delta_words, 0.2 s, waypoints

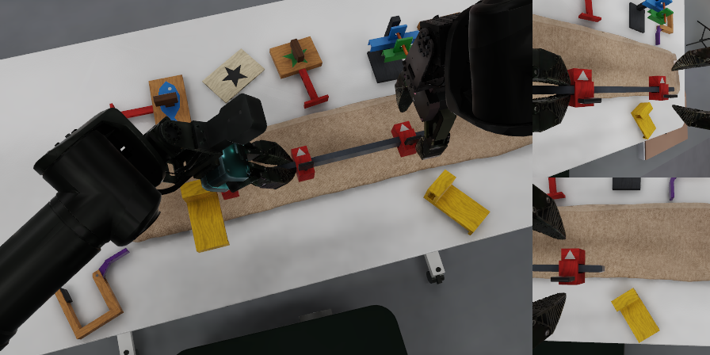R 227 694 331, 4 100 1, 24 0 -97, 66. L 35 730 281, 70 69 17, 24 0 -97, 10. Camera 856, 0 94 34, 100 0 0

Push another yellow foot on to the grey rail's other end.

R right 15 up 4 near 5 tipnear 3 ccw 4 tipleft 4 close 1 L tipaway 0 close 10
